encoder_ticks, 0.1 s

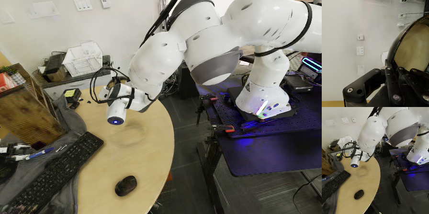R joints 28 73 -41 -87 -62 121 52, 667 -290 196, 10 -99 -3, 0 3 -100, 7. Camera 428 460 661, 1 -71 -70, -99 8 -10
2370,2884,1578,1063,1346,3430,2644,7

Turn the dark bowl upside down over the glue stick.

2361,2962,1570,1149,1336,3401,2654,0
